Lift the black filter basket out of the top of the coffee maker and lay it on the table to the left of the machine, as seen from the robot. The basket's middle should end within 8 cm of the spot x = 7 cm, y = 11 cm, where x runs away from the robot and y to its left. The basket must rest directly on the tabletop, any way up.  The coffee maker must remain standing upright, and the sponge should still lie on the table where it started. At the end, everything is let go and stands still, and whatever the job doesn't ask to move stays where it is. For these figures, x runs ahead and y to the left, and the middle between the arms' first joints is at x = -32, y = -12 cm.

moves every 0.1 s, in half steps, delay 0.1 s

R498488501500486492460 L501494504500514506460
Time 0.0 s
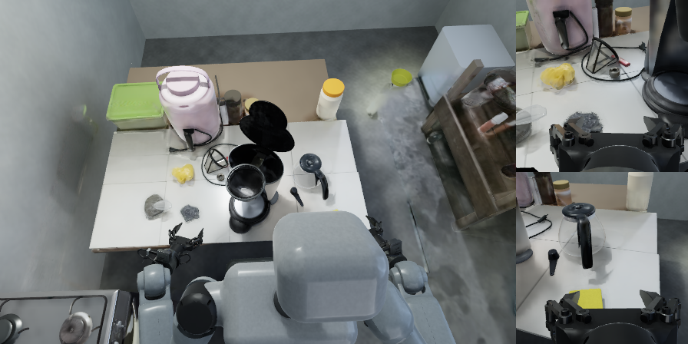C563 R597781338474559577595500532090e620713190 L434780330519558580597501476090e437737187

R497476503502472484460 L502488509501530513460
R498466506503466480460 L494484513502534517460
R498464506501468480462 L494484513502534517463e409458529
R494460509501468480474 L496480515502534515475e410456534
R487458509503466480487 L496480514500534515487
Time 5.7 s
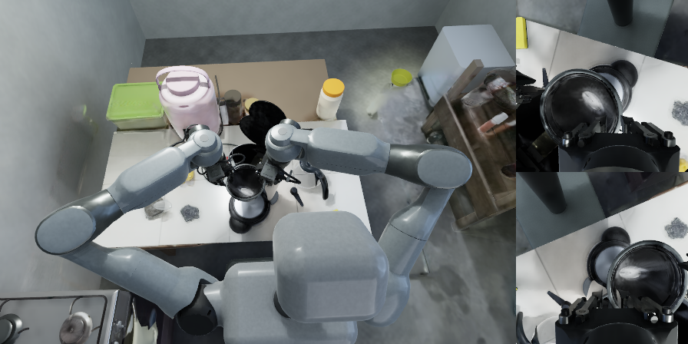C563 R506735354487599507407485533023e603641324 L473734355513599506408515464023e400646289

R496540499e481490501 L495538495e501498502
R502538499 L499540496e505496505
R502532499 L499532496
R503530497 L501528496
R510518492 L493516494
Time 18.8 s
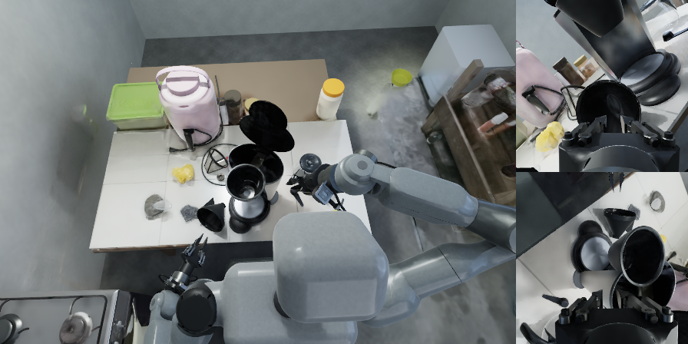C563 R526720346460587529427451548023e642650290 L445789322532529590569558457024e437722179

hold
hold
hold
hold
hold
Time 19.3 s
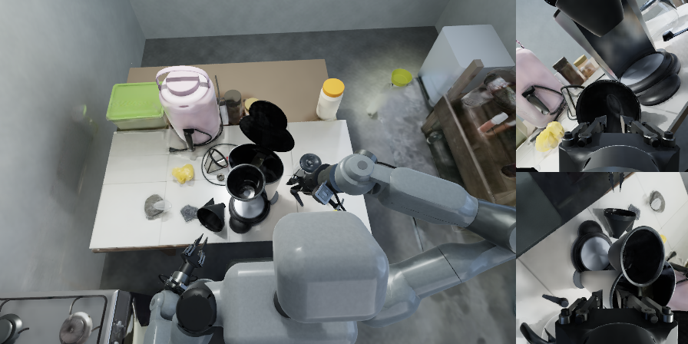C563 R526720346460587529427451548023e642650290 L445789322532529590569558457024e437722179

done
